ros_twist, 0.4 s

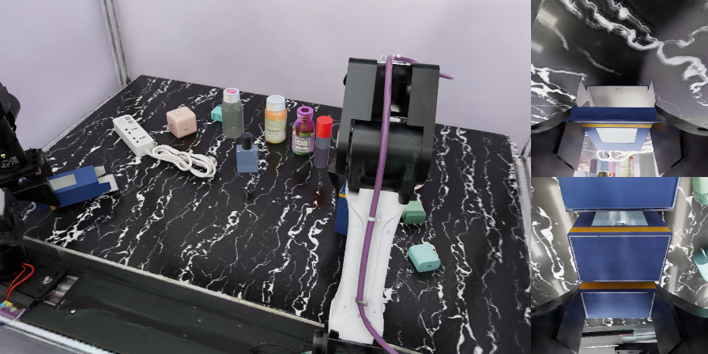R 354 -231 90, 20 -1 -98, -4 -100 0, 62. L 169 367 42, 7 -7 -100, 67 75 -1, 62. Camera -305 -324 651, 72 31 -63, 40 -92 0

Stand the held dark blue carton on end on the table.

right_twist: {linear: {x: -0.002, y: 0.001, z: 0.000}, angular: {x: 0.01, y: -0.01, z: 0.02}}
right_gripper: {position: 0.086}
left_twist: {linear: {x: 0.076, y: -0.109, z: 0.028}, angular: {x: -0.05, y: -0.30, z: -0.57}}
left_gripper: {position: 0.057}
